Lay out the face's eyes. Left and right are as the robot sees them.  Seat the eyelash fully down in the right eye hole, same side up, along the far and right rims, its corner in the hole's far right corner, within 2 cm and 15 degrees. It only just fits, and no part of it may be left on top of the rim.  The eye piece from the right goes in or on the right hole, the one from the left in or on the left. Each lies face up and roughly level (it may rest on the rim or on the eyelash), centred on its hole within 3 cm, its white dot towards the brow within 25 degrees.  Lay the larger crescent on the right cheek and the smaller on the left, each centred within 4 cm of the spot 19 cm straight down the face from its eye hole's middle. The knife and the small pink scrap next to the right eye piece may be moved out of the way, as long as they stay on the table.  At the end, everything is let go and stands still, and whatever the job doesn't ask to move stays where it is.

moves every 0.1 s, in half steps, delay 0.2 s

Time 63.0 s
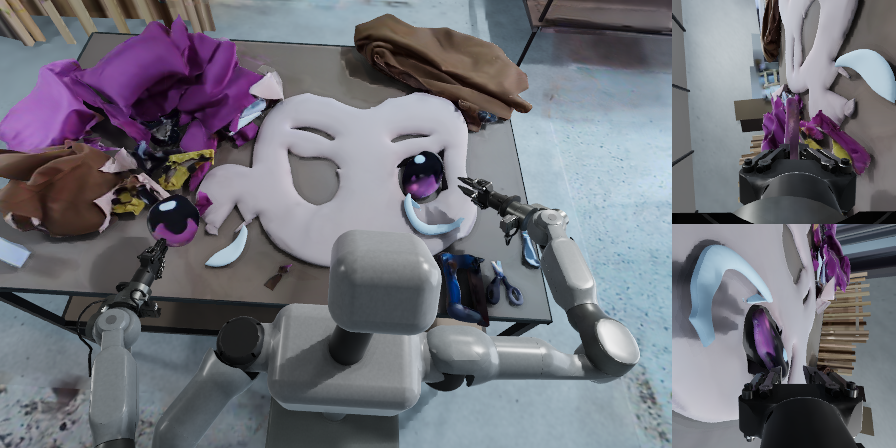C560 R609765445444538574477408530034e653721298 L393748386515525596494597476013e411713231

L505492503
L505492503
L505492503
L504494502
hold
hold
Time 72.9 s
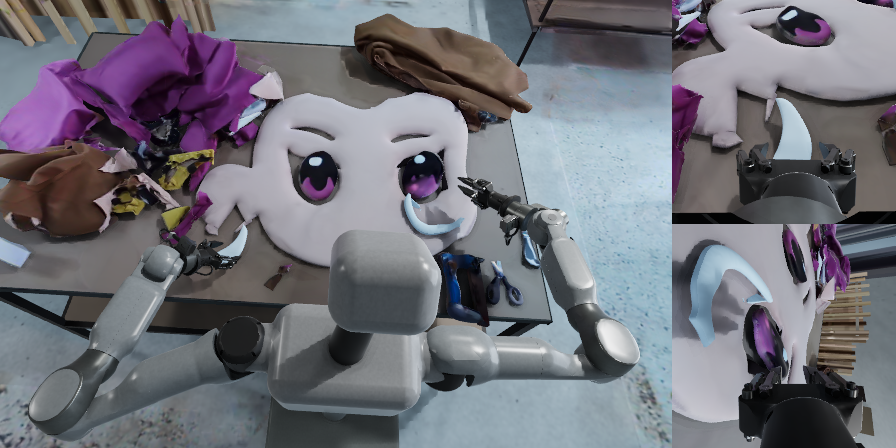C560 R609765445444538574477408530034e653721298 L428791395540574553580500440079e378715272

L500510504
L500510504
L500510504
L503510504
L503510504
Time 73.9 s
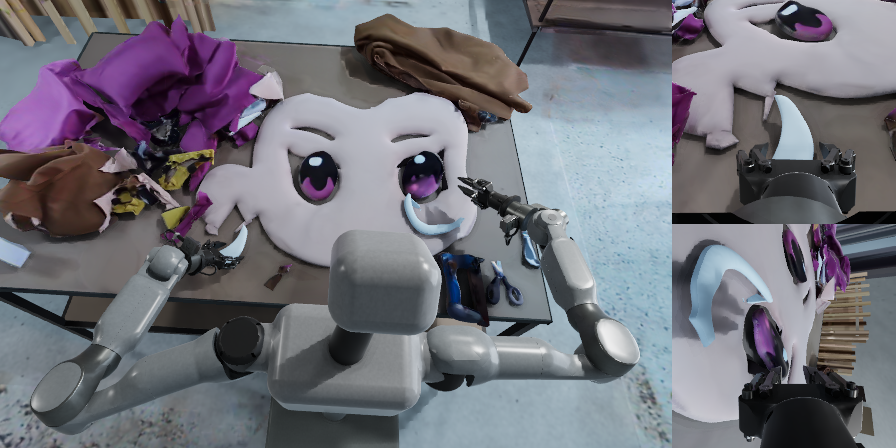C560 R609765445444538574477408530034e653721298 L429795397540574553580500440079e377717275

hold
L501502498502500501460
L501502498502500501460
L501502498500500500460
L498500499500500500460
L498500499500500500460
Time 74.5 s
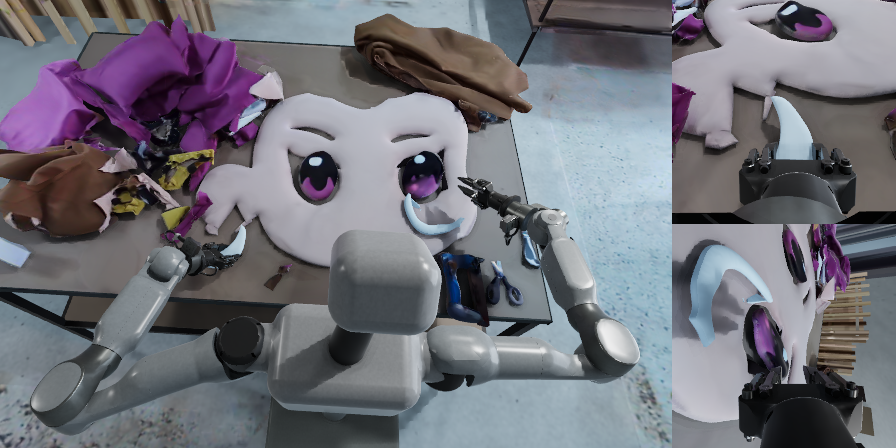C560 R609765445444538574477408530034e653721298 L429795397540574554580500440051e377717275

L497500501500500500460
hold
hold
hold
hold
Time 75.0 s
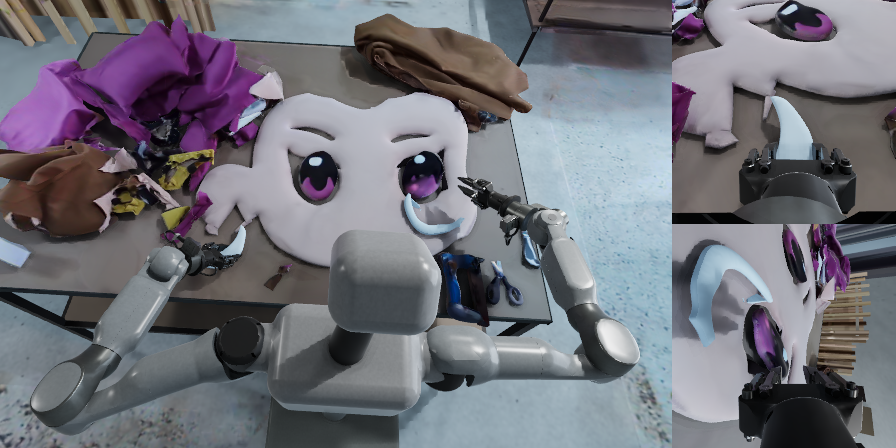C560 R609765445444538574477408530034e653721298 L429796397540574554580500440051e377717276

L509468504500504500490
L517438506500508500490
L551422523503522499490
L581426531503536499490
L589428537502540501490
L583430539502538501490
L573436537502534501490
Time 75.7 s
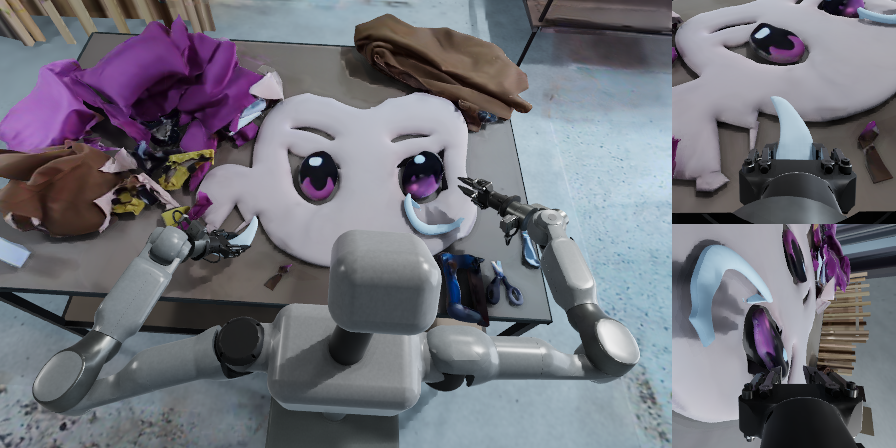C560 R609765445444538574477408530034e653721298 L441781400550575544567499426051e375718285

L563444531502530501490
L534466521503516499490
L510486512
hold
hold
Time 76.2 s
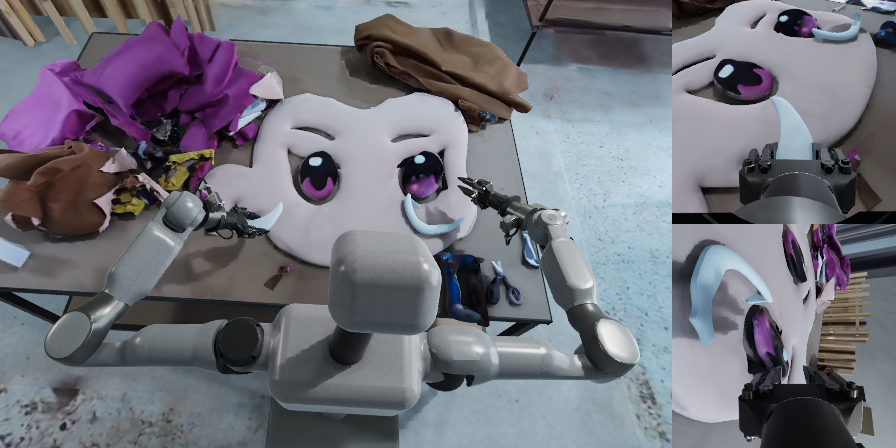C560 R609765445444538574477408530034e653721298 L456770406559574532548500412051e372720306

hold
L510504507500502500490e500500513
L538516523500510500490e502500550
L576536540499518497490e510500597
L607554551499524497490e520498631
L623566550498526499490e536496648
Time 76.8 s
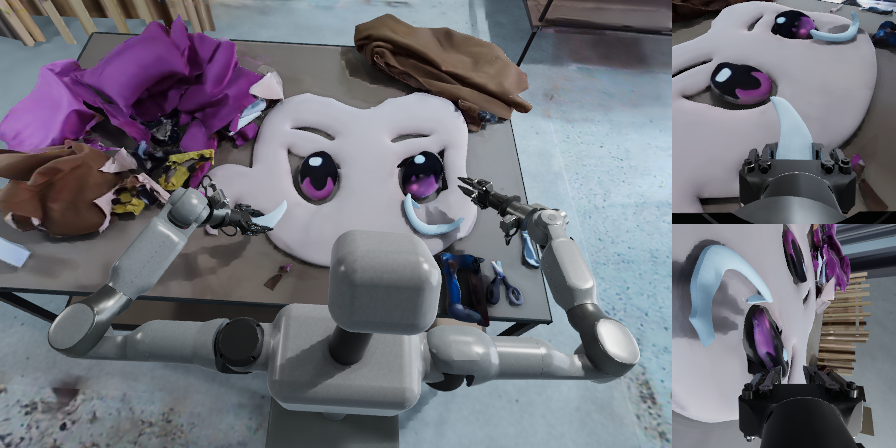C560 R609765445444538574477408530034e653721298 L461771410561574530544500410051e373720313

L627568545497526501490e550492647
L618566536498524504490e557492633
L594556527500518504490e554492603
L558536513501512503490e536494563
L520516505e515498523
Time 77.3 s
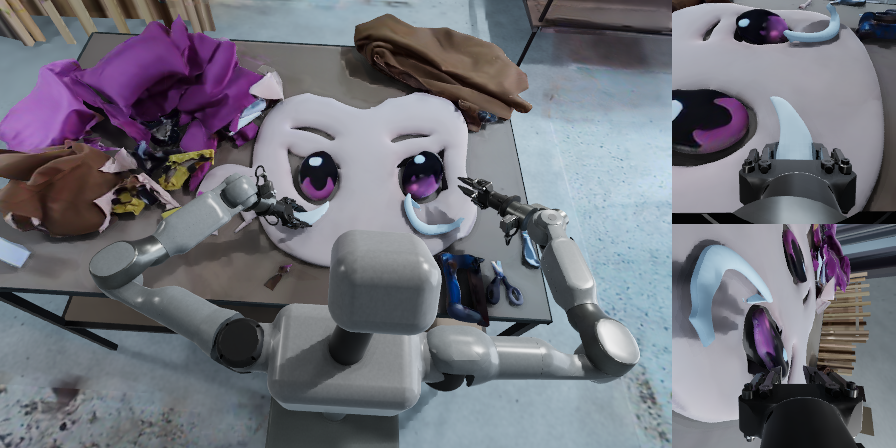C560 R609765445444538574477408530034e653721298 L491787421565574515523500403051e383718345

L503504504
hold
hold
hold
L500500500500500500535
L500500500500500500535
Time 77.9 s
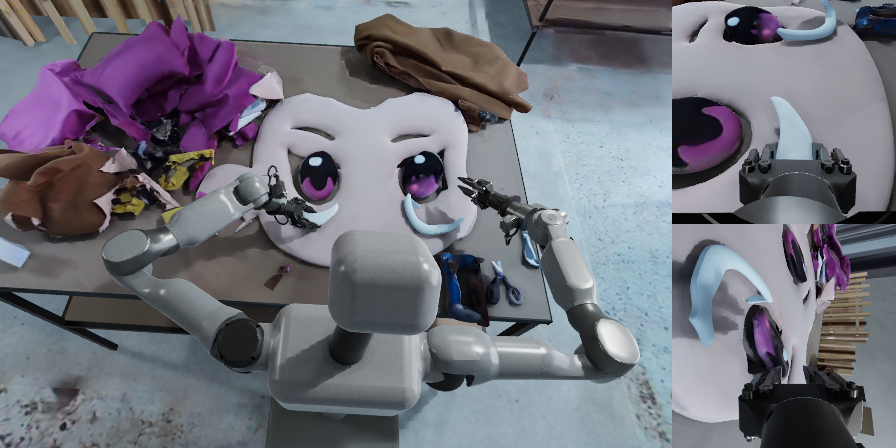C560 R609765445444538574477408530034e653721298 L496790422565575513519500402051e387718352

L500502500500500500530
L500502500500500500512
hold
hold
hold
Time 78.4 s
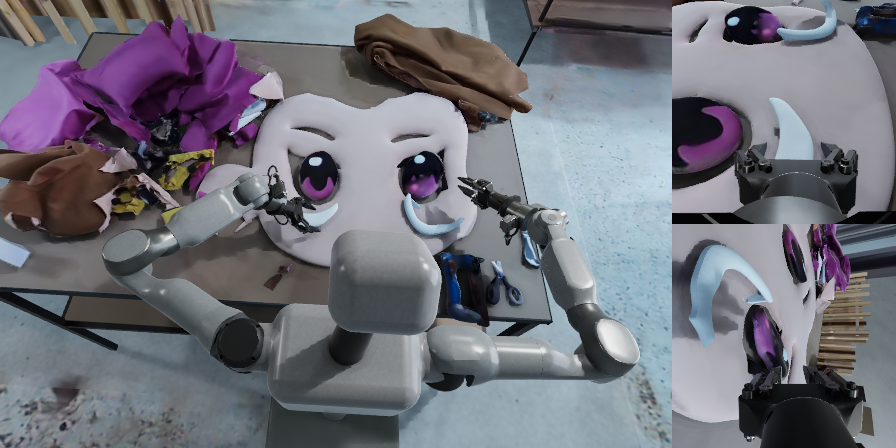C560 R609765445444538574477408530034e653721298 L496790422565575513519500402084e386718351

hold
L490482497
L482464496
L470444496
L468438493
L457428492e482464464
L453420492e481462462
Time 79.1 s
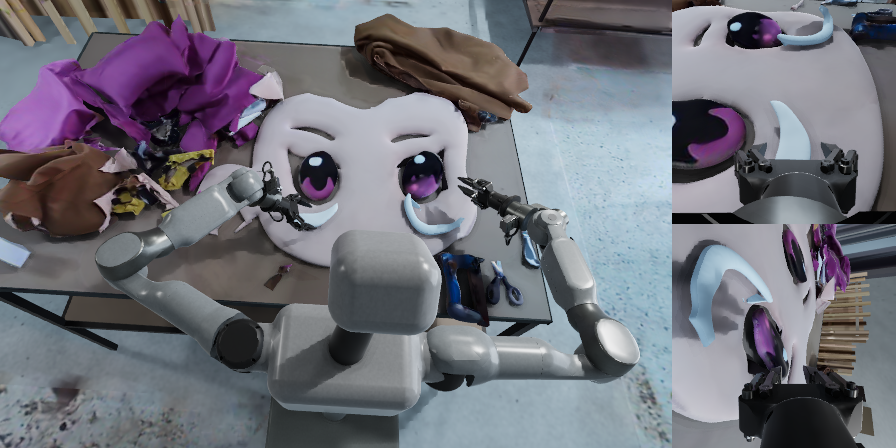C560 R609765445444538574477408530034e653721298 L492783421565575513519500402084e384716348

L456426494
L462440495
L477466497
L490486502
hold
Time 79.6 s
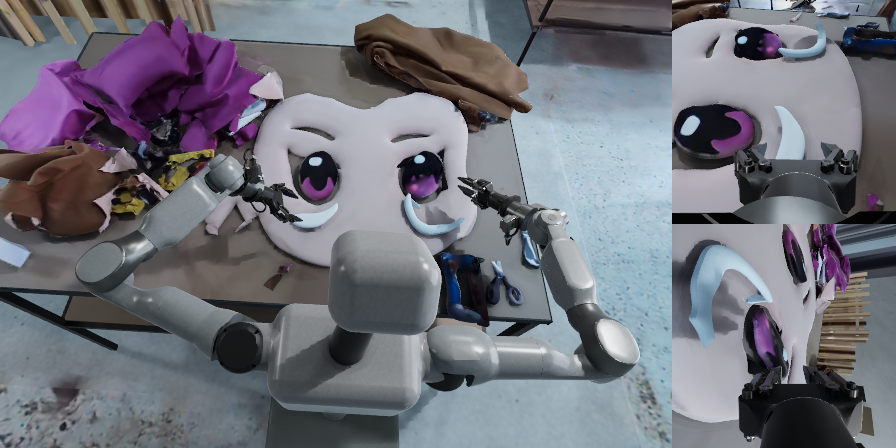C560 R609765445444538574477408530034e653721298 L482766419565575513519500402084e381710340

hold
hold
hold
hold
hold
